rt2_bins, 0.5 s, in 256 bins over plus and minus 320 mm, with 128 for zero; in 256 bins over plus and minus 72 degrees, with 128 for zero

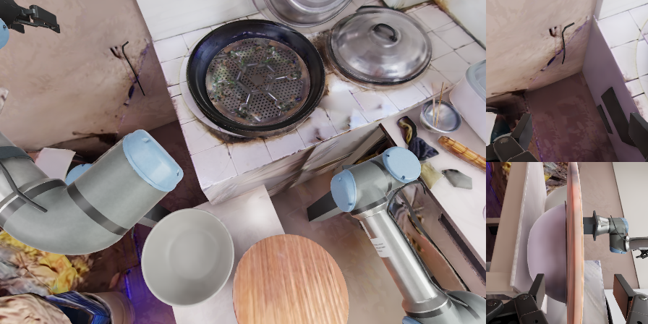R -577 -364 107, 50 87 4, -2 -4 100, 66. L 373 525 748, 50 0 -87, -3 -100 -2, 88. Camera -230 20 1221, 36 -2 -93, -7 -100 0

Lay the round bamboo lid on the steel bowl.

0 127 126 128 128 128 128 65 128 128 128 128 128 128 0
